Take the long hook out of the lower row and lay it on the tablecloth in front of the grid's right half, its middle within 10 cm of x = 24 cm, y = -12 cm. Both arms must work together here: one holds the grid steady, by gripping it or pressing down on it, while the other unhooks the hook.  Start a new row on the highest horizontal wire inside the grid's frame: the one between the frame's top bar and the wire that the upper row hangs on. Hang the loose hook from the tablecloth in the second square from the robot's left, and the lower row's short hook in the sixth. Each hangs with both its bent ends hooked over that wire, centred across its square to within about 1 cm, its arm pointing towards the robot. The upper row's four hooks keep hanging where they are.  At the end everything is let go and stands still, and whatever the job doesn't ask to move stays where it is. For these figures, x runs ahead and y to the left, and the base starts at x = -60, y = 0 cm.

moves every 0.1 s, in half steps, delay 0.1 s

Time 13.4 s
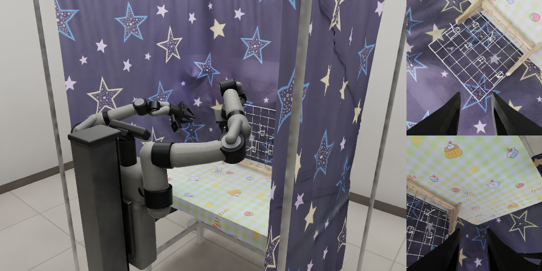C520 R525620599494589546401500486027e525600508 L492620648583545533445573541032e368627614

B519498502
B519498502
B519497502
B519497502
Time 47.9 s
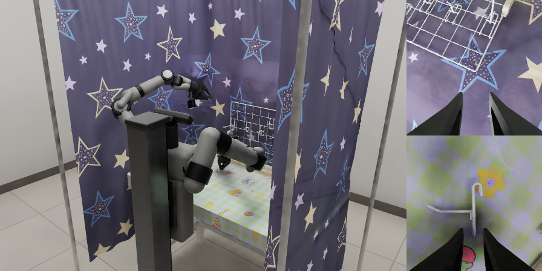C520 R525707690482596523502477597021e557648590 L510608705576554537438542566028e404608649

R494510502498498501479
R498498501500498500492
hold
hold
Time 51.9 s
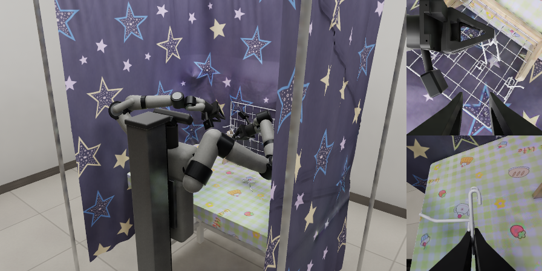C520 R539653670426553541563536569003e569647570 L526627667570559539429557541028e402610648

R517474496497516517497 L517520471496500501500e517508510
R504484499498508508497 L512512482e512518514
R503488501500506507497e504492495 L510512500493498500500
R507486500498508508497e504488492 L510510510494496499500
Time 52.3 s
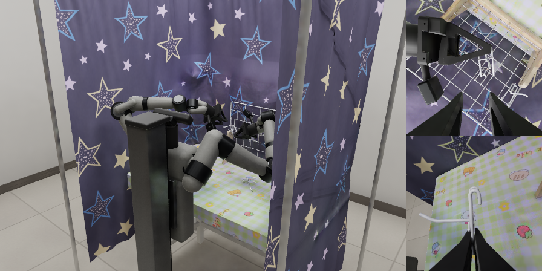C520 R540649669424547545564544563003e569650570 L529629662571560538429558540028e404611649

R516486499497510507497 L512508504
R514486500499508506497 L512506504
R510484500500508507497 L513506505e511518512
R507488500497508507497 L513506508e510522515
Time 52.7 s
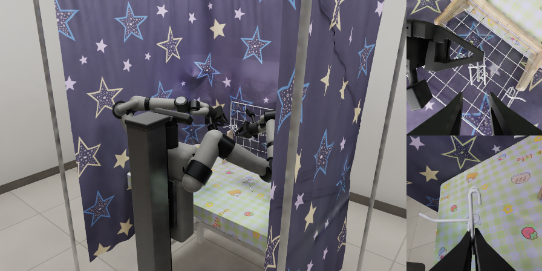C520 R542646668423543548564549559003e569649569 L531632663570560539428558539028e406611650

R506492501497506507497e504488492 L509508506
R504494502e505482489 L504502502
R509498503 L502496503
R506494505 L502494503
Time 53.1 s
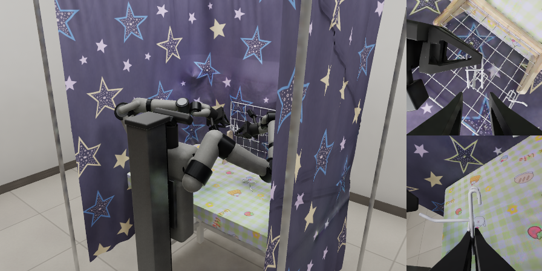C520 R542646667422540548563554556003e569649568 L532633663570561538428558539028e408613651

R506494505 L502494503
R506494505 L502494503
R505494504 L501496502
R502496503
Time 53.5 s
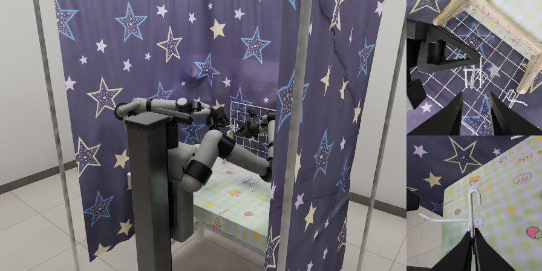C520 R542646668423540549563553556003e570649568 L532633664570561538428559538028e408613651

hold
hold
hold
L515506504499498503500
L527512508498496504500
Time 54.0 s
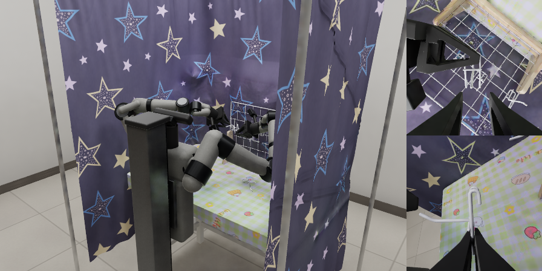C520 R543646668423541549564553556003e570648568 L533633664570561538428559537028e409613652

L524510503
L517514503498500504500
L515512507
L516512509e515510511
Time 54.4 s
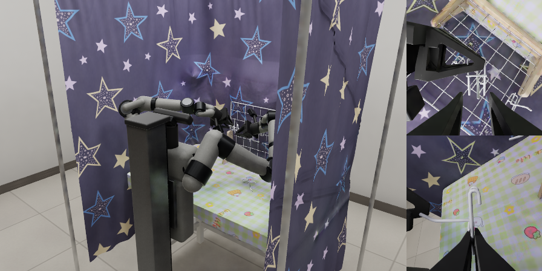C520 R543646668423541550564552556003e570648568 L536635665568562539427557536028e413610652

L509510503e510514510
L507510503
L507506503
L511506505
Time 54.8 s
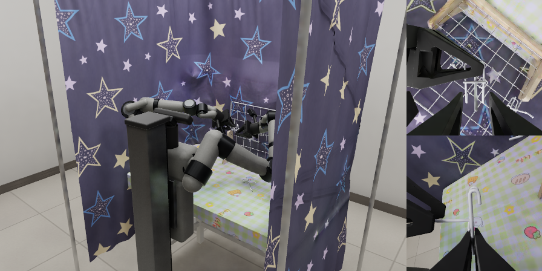C520 R543646668423541550564552556003e570648568 L539638667567563539426557536028e415612654

L511508505
L509504503
L504504502500500500473
L501500502500500500473
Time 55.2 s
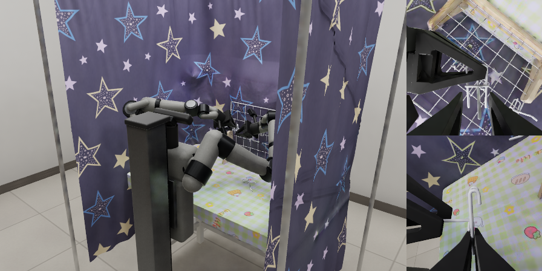C520 R543646668423541550564552556003e570648568 L541638667568563539426557536021e417612654

L500500500500500500487
hold
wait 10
R500498500500500500514
R500500500500500500512
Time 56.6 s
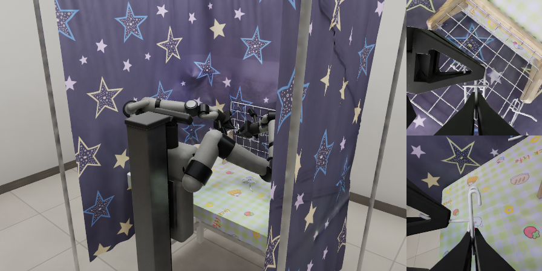C520 R543646668423541550564552556004e570648568 L541639667568563539426557536002e417612655

R500498500500500500509
hold
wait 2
R523488484 L486490515504502502499
R547476470 L474482530508502502499
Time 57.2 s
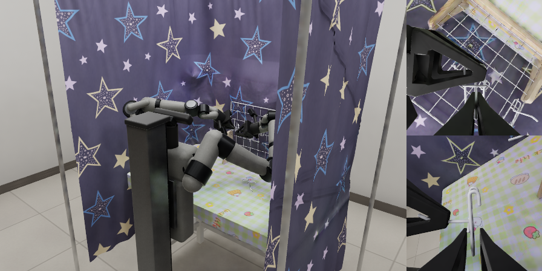C520 R543645668423540549564553557013e570648567 L541639667568562539427557537002e417612655

R550478473 L475484531507500503499
R544492462501504497508e511462449 L489480534515500504499
R539506447502500499508e510470433 L502480542527504508499
R536512453498502497505 L503484537522502507499
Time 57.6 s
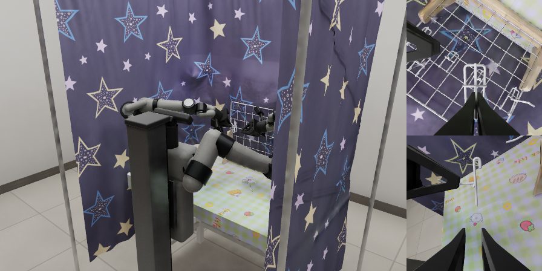C520 R551641661423540550564551558018e572642560 L537637674567561543426551543002e414613654

R533520453497502499509 L505484533522502507499
R529520444498500501509 L507482539527504508499
R529520451496502501505 L505484535521502505499
R516516477 L507484534522504507499
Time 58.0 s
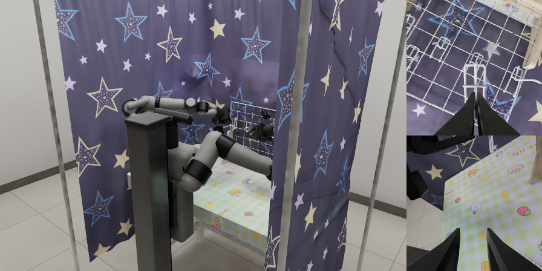C520 R558644651424541551565551556028e572639549 L538635682564556553424540551002e416610654

R501504494 L511482544531506510499
L511478555536504509499
L511478551534506511499
L512478552534506511499
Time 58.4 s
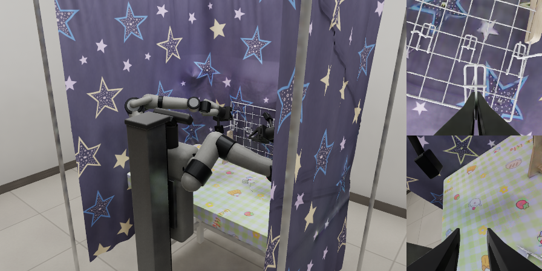C520 R559645649424541551565552555028e572639547 L540632691563547562423522560002e420608654

L514478556534504511499
L520486550526504509499
L521490541516502506499e527498508
L518492534511502505499e523502506
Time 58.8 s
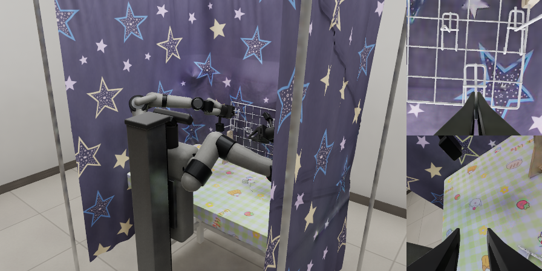C520 R559645649424541551565552556028e572639547 L544629702562537569424504565002e424605655

L513500525507500503499
L513506515
L511504516
L509500520
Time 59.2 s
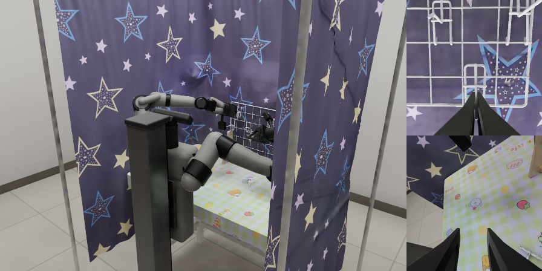C520 R559645649424541550565552556028e572639547 L547628705562535570425500566002e428605655

L507500517
L507500514
L509500516
L509500516
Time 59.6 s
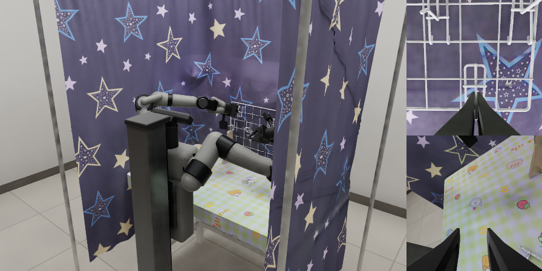C520 R559645649424541550565552556028e572639547 L548628707562535571425500566002e430605656

L504500512
L500500507
L499500506
L497500507
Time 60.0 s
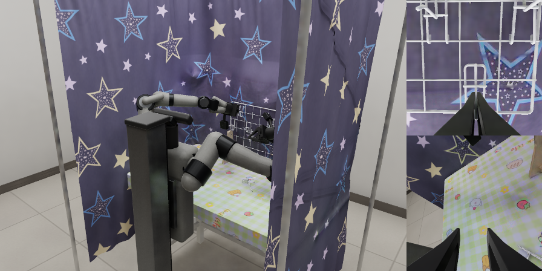C520 R559645649424541550565552556028e572639547 L550628709562535571425500566002e432605656

L497500507
L499498506
hold
hold
hold
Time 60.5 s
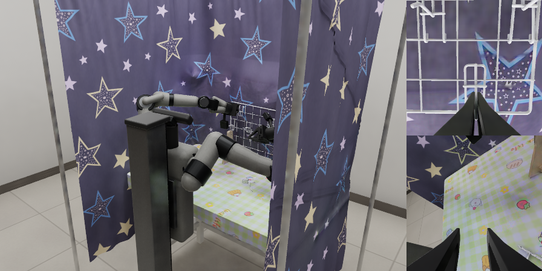C520 R559645649424541550565552556028e572639547 L550628710562535571424500566002e432605656

hold
L501504504
L501508509502500499499
L498514508
L499516503502500496499
L501516497
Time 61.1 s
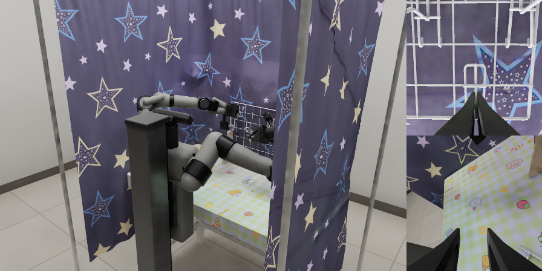C520 R559645649424541550565552556028e572639547 L550629711562533571424500565002e432606656

L499520496
L499516498502500499499
L500514500503498498499
L499512498e496516508
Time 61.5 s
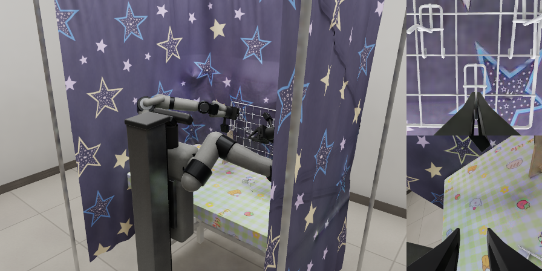C520 R559645649424541550565552556028e572639547 L550633711563532571425500566002e432608657

L497514499e496518508
L497514499502500499499
L497504502
L497508499
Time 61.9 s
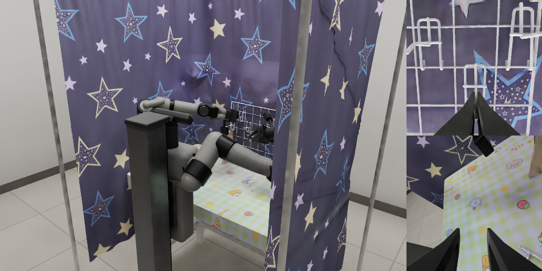C520 R559645649424541550565552556028e572639547 L550636711562531572425499566002e432611659

L498514497502500499499
L498516497
L499514496
L500510493
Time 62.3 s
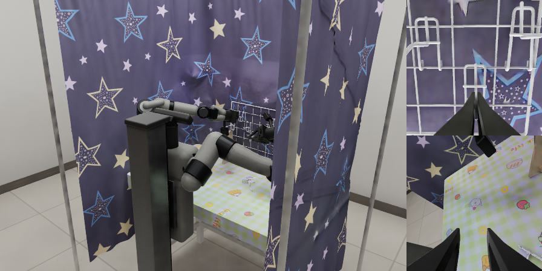C520 R559645649424541550565552556028e572639547 L550636712563528572425500566002e431612659

L500508493
L498508494
L498510494
L499508496
L501504497
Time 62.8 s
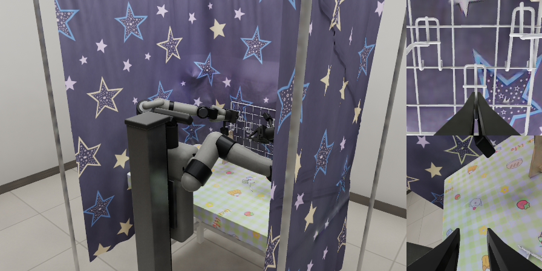C520 R559645649424541550565552556028e572639547 L550636711563528572425500566002e431612659

L501504497
L501504497
L501504497
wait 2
L500502500500500500520
L500502500500500500520
L501496502500500500515
L500480507
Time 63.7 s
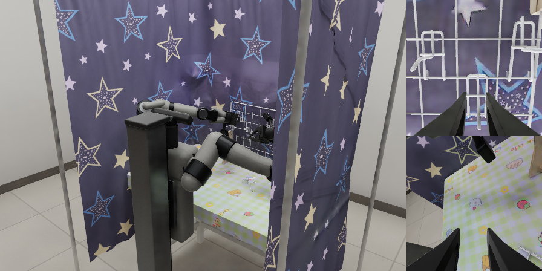C520 R559645649424541550565552556028e572639547 L550640710563530571425500566021e431613659

L499482506
L499486506
L498488504
L484486484
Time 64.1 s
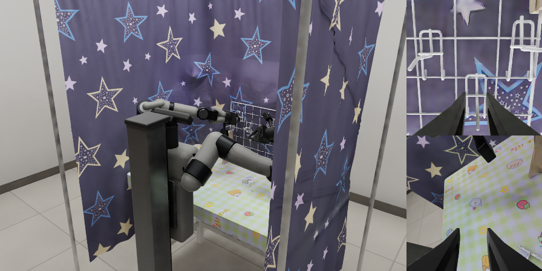C520 R559645649424541550565552556028e572639547 L550639711563530572425500566021e430613659

L471486469
L468490464
L482486478
L486488483
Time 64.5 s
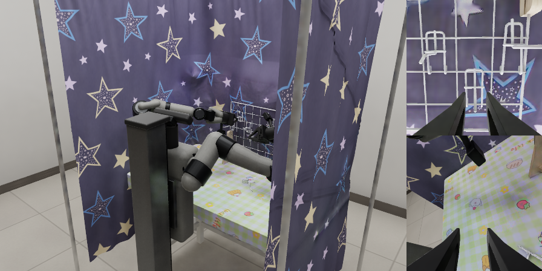C520 R559645649424541550565552556028e572639546 L546639707562530572425500566021e426613659

L485494479
L486494476
L487492482
L489494484
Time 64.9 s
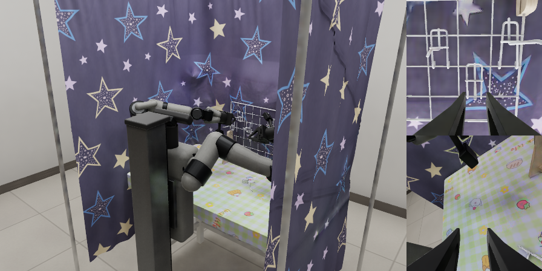C520 R559645649424541550565552556028e572639546 L543637703562530572424500566021e423613658

L490494482
L490494482
L490492485
L494496487
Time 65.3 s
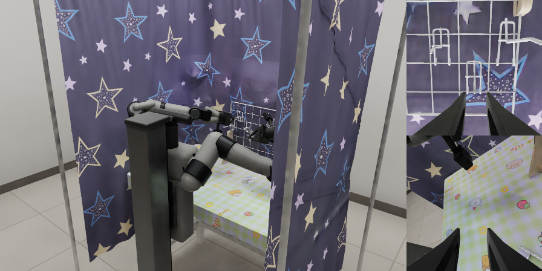C520 R559645649424541550565552556028e572639546 L541636701562530572424500565021e420614657

L497496492
L500498493
L500498493
L501498494
L501498494
L499498496
hold
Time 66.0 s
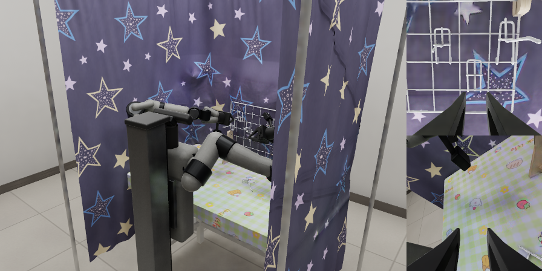C520 R559645649424541550565552556028e572639546 L540636700563530572425500566021e419614657

hold
hold
hold
hold
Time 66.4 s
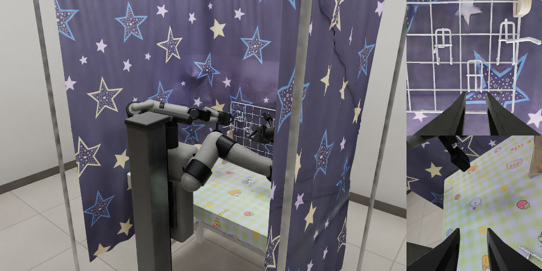C520 R559645649424541550565552556028e572639546 L540636700563530572425500566021e419614657

hold
hold
hold
hold
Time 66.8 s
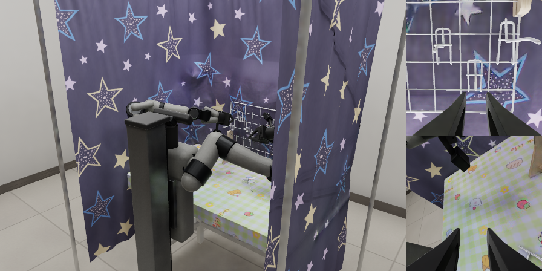C520 R559645649424541550565552556028e572639546 L540636700563530572425500566021e419614657

hold
hold
hold
hold
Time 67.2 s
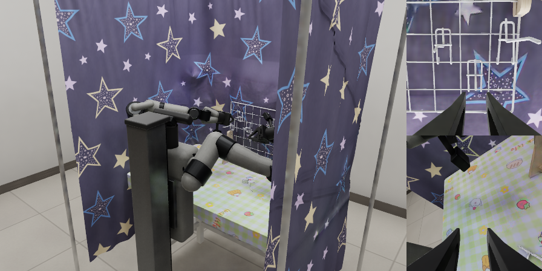C520 R559645649424541550565552556028e572639546 L540636700563530572425500566021e419614657

done
